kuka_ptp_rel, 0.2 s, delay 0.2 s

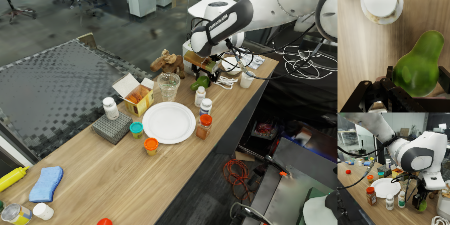R joints -8 36 -14 -103 11 137 61, 614 -238 51, 1 1 -100, 100 -1 1, 62. Camera 285 415 644, 42 -51 -75, -77 -64 0

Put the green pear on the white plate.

PTP_REL {A1 2.24, A2 -4.17, A3 1.11, A4 -0.35, A5 -1.86, A6 -3.36, A7 -0.84}
GRIP(21.1)
